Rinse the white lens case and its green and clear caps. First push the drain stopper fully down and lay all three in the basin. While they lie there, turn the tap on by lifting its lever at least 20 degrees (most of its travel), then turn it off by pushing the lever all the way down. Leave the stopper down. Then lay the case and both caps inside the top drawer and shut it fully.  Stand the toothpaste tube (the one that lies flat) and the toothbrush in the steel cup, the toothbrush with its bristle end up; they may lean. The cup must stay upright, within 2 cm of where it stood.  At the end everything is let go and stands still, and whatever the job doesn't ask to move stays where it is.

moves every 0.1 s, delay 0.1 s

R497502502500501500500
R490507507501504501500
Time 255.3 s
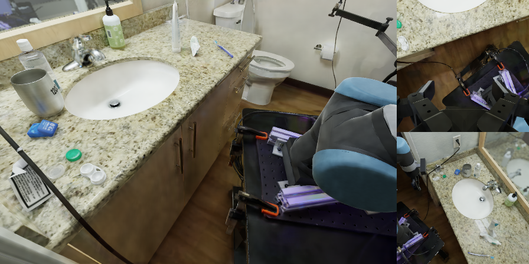C545 R509517341500600502575499567085

R479515516503508502500
R467525525505513504500
R456536535506518505500
R447546542508522507500
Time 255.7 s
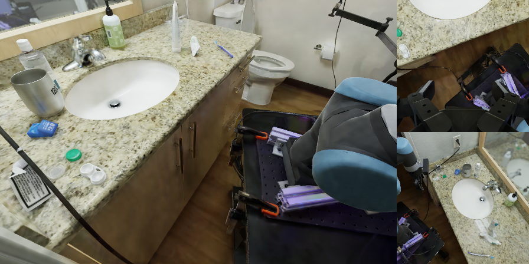C545 R505520345498600504578499562085

R442554546508526508500
R439561549509529510500
R440566549509531511500
R443569547509532512500
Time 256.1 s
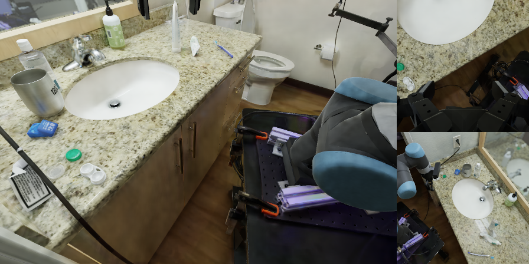C545 R491531356493599512589501545085

R448570544508532513500
R455567539507531513500
R462562533506529513500
R470555527505525512500
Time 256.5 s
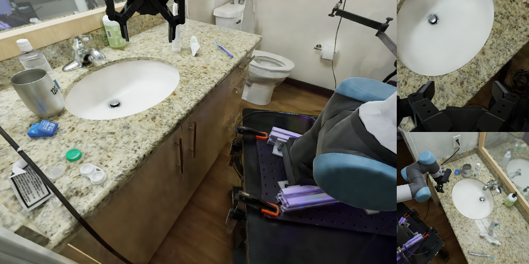C545 R477547367486597522598509520085

R478546521504521510500
R485535514503515507500
R492524508502510504500
R497516504501505502500
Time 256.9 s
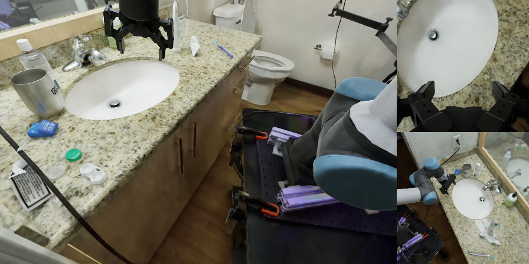C545 R470557373482594529598518503085

R500510501
R501507500
R502505499
R502504499
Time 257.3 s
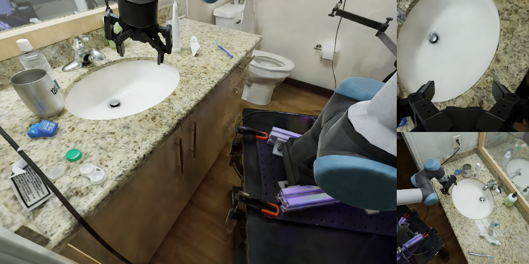C545 R469560374481594530598520500085

R502504499
R501503499
hold
hold
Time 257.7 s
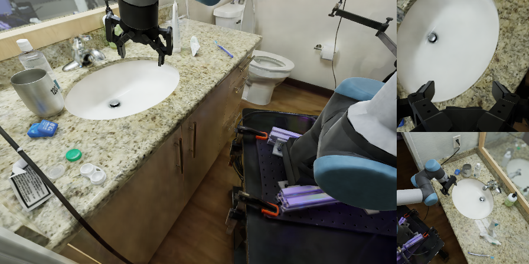C545 R470561373482594530598519500085

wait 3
R497500502500502501500
R490505509500506502500
R478513519499512504500
R465523530499519507500
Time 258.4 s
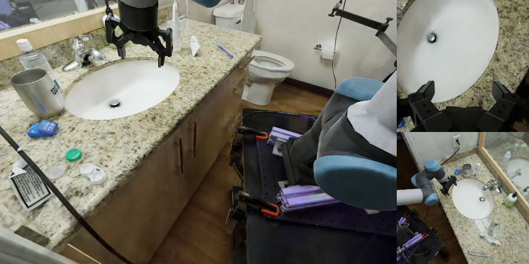C545 R469562374482594530598519498085

R452535542499526509500
R442549551499532512500
R436562558499537514500
R434575562499541516500
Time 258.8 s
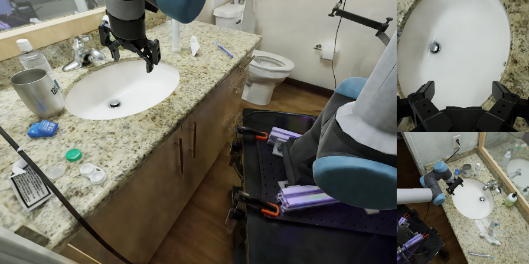C545 R459570382482593532594525479085

R435585563499543517500
R440593562499544518500
R447597558499542518500
R456596552499539518500
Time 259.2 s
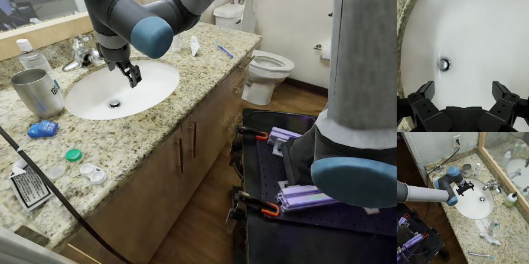C545 R444589397482591538577537448085

R465590544499535516500
R474577535499529514500
R483558525499521510500
R489538517500514507500
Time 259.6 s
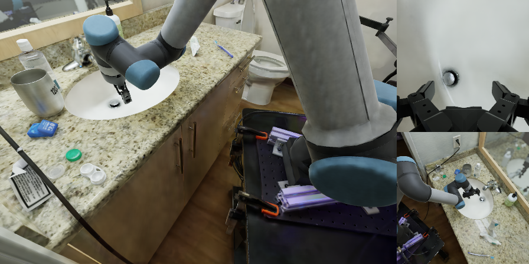C545 R435611407482589542553545428085

R494521511500508504500
R496510507500504502500
R498504505
R498501503
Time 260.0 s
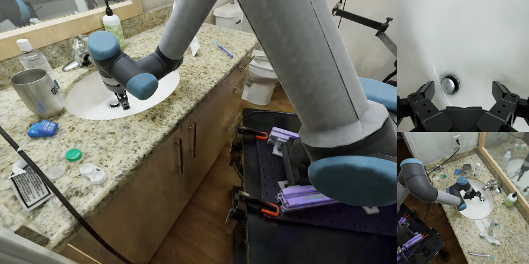C545 R433618410483588543544546423085

R499500503
R499499502
R499499502
hold
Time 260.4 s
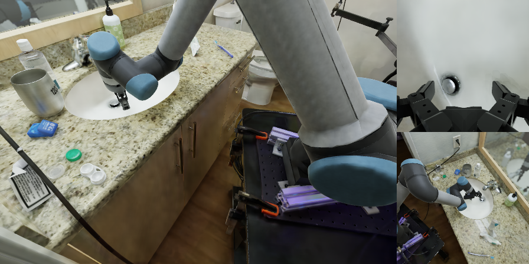C545 R433619410483588543544546423085

hold
hold
hold
hold
R496502502500500500460
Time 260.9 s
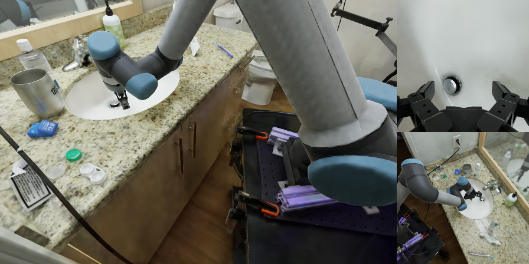C545 R432618411482588544544547423085

R491504505500500500460
R486506508500500500460
R483507510
R482508511500500500460
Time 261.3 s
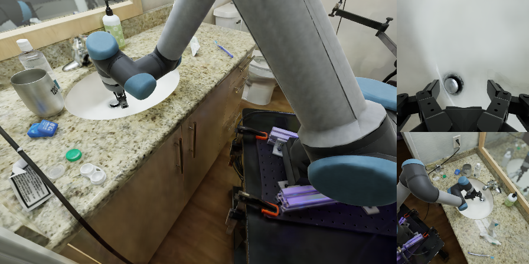C545 R431619412482588544544547423063

R483508510500500500468
R484508510500500500460
R485508510500500500460
R486508509500500500467
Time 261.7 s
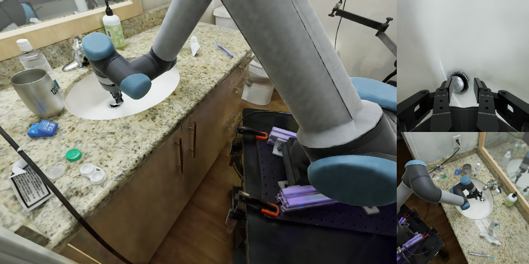C545 R426621415482588544544547423028

R487508508500500500475
R488509507500500500490
R490509507500500500495
R491508506
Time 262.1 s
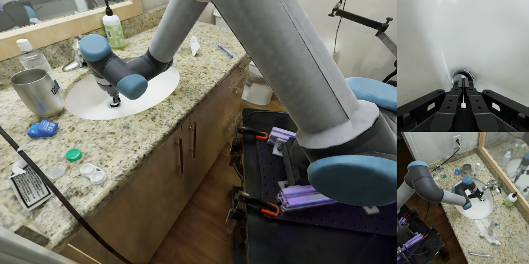C545 R423623417482588544543547423001

R493506504
R494506504
R495506503
R495506503
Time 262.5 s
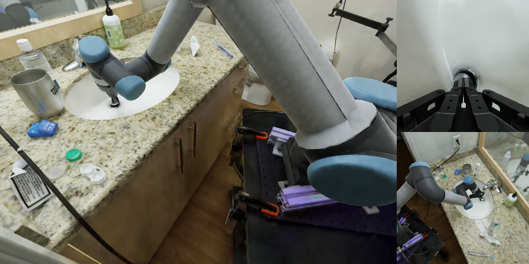C545 R421624418482588544543547423001

R495506503
R496505503
R497505502
R497505502
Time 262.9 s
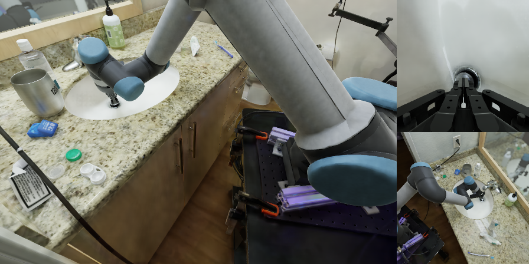C545 R420625419482588544543547423001

R498506501
R498506501
R498506501
R498505501
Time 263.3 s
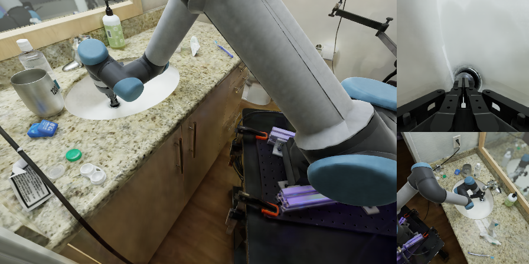C545 R419626419482588544543547423001

R499504501
R499504501
R499504500
R499504500
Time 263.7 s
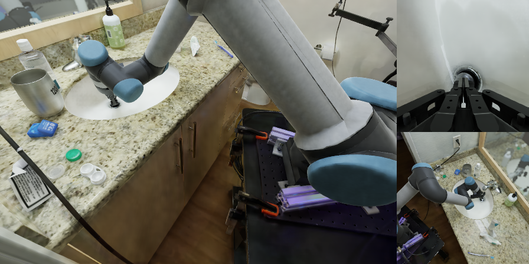C545 R419627419482588544543547423001

R499504500
R500504500
R500504500
R500504500
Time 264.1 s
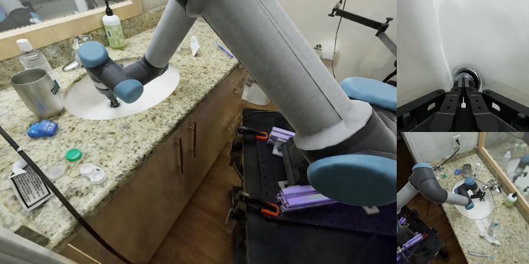C545 R419628420482588544543547423001

R500504500
R500504500
R500504500
R500503500
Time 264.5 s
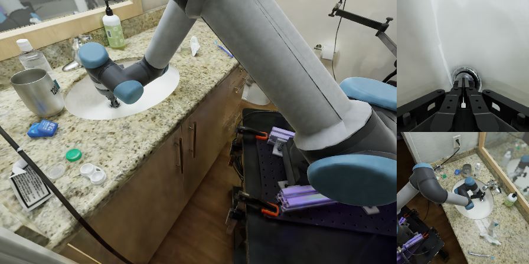C545 R419629420482588544543547423001

R500502500
R500502500
R500502500
R500502499
R501502499
R501502499
R501502499
R501502499
R501502499
R501502499
R501502499
R501499499
R502496499
R503492498
R504488497
R506485496
R508483494
R511482492
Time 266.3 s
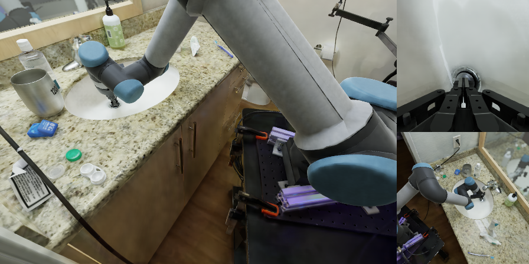C545 R419628419482588544543547423001

R513481491
R515481490
R515480489
R513483491
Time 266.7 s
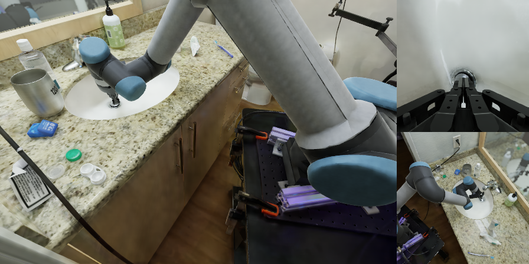C545 R422624417482588544544547423001

R513482491500500500514
R512481492500500500512
R511482493500500500512
R511481493500500500540
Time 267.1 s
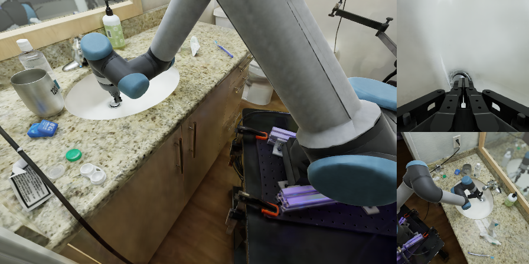C545 R426621415483588544544547423007

R511480493500500500533
R512478493500500500533
R513477493500500500533
R514476493500500500519
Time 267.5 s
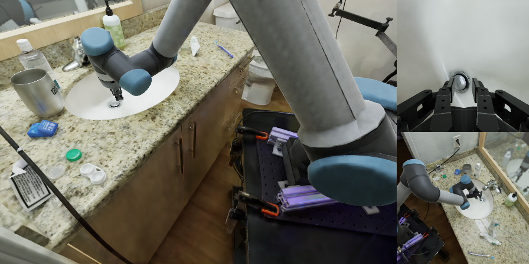C545 R428617414483588543544546423034

R514476493
R511481494
R508486496
R505491497
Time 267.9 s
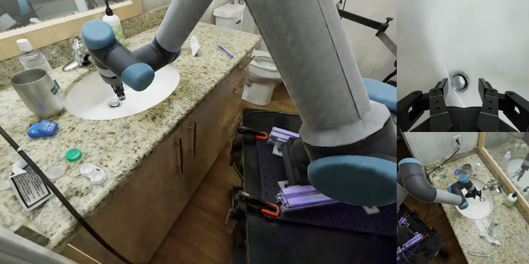C545 R431612412483588543544546423046

R503494499
R501496499
R500498500
hold
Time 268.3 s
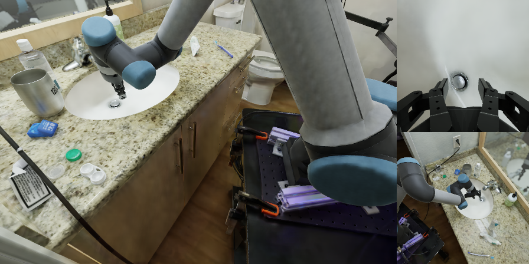C545 R432610412483588543544546423046

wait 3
R498499497500501501500
R496494489498503502500
R492486475496505504500
R488475458494509506500
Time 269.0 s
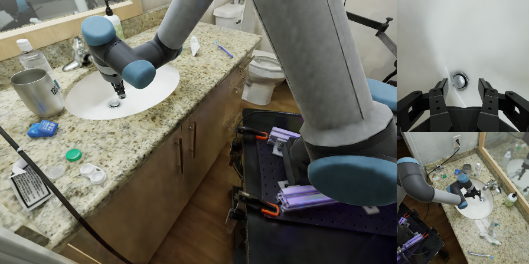C545 R432610411483588543543546422046

R485465441491513508500
R485456425489516510500
R487449412487519511500
R491444401485522511500
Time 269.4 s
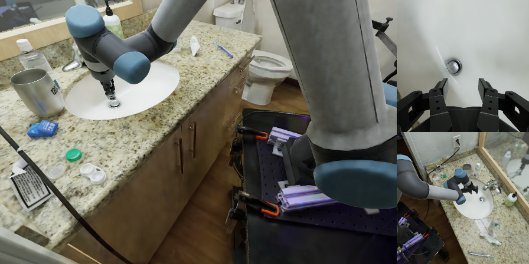C545 R428602399481590539532543416046

R497442394484523511500
R503441391483524510500
R509442391483524508500
R515445396484524507500
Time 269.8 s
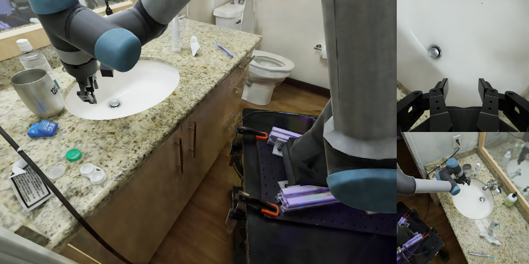C545 R427589374479593531512534407046

R519449404485523505500
R521456416487520504500
R520464431490517503500
R517474449493512502500
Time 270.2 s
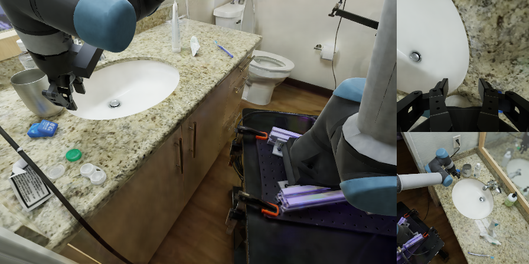C545 R430576351479595523492522403046

R512484467495508501500
R508491480497505501500
R505496489
R503498494
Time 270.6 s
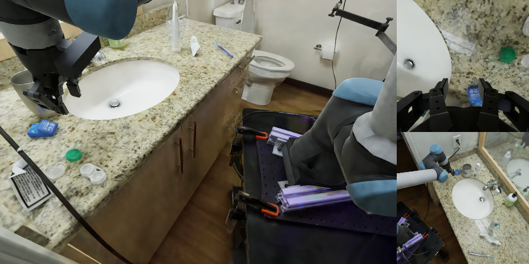C545 R433571342480596520484517403046

R502499497
R501500498
hold
hold
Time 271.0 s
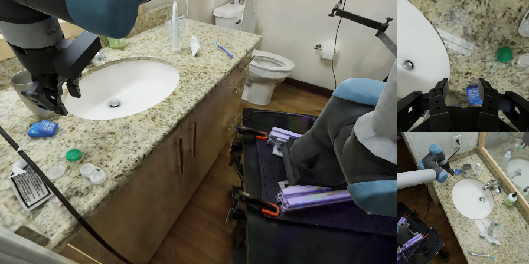C545 R434571341480596520483516403046

hold
R502501495500501500500
R509504481497504500500
R519509462495509500500
R531514443491515501500
R543518428489520500500
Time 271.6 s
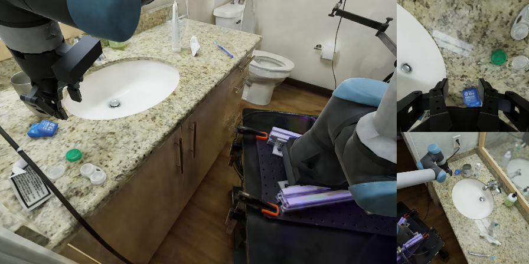C545 R436572336480596518480514403046

R551521420488523500500
R555521420488524500500
R552519428489522499500
R542515445492517499500
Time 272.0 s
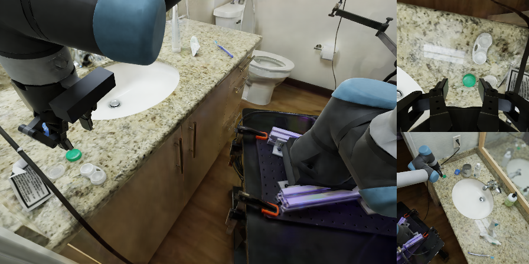C545 R447576318483598512463505407046

R529510464495512499500
R517506479497507500500
R509503490499503500500
R504501495
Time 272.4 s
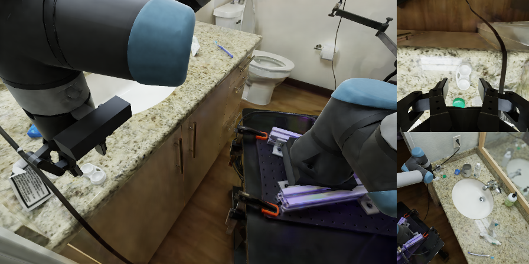C545 R456579307485598509452501412046

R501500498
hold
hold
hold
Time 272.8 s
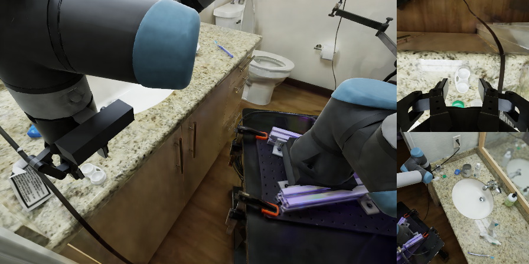C545 R456580306485598509452500413046

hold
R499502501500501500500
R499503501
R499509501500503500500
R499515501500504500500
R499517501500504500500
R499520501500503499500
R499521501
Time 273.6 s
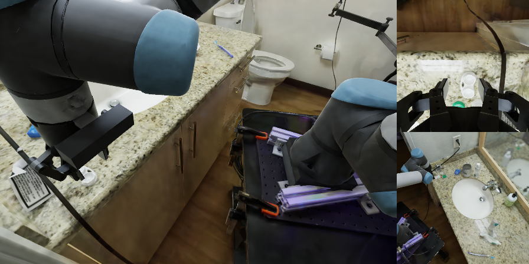C545 R456582307485598509449500414046

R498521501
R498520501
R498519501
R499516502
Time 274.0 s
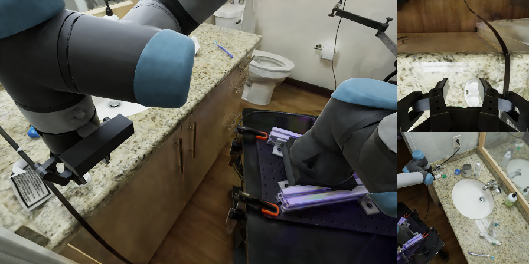C545 R455586307485598509448500414046

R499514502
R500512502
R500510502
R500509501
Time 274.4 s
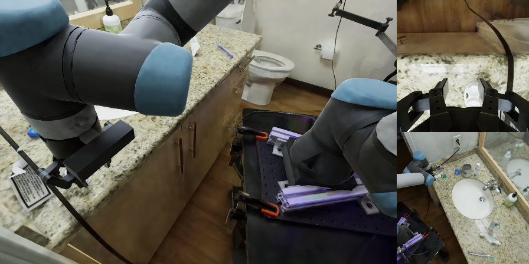C545 R455589307485598509448500414046

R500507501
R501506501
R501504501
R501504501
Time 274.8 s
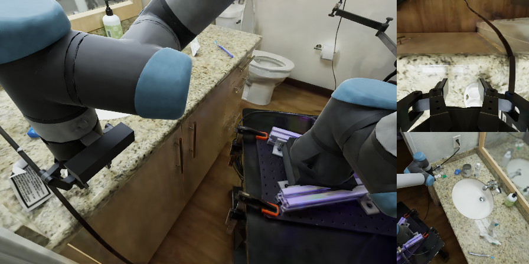C545 R455590307485598509448500414046

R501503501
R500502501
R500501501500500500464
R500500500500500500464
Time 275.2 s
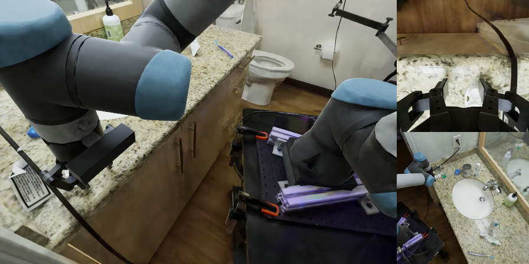C545 R455591307486599509448501414046

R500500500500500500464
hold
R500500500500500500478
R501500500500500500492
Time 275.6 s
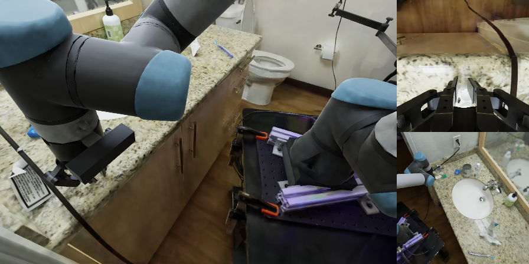C545 R455591307485598509448501414013

hold
hold
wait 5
R501494499
R502488498
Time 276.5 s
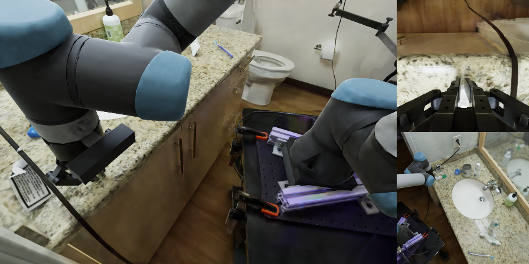C545 R455591307485598509448500414009

R503482498
R503477498
R502479498
R500483498
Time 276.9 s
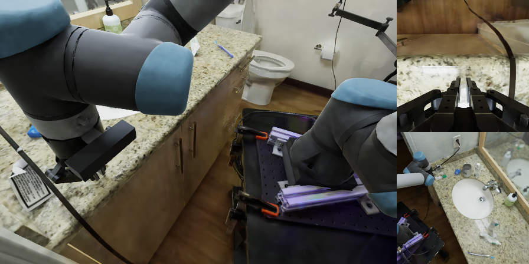C545 R456588307486599509448501414009

R499488498
R498491498
R498493499
R497494499
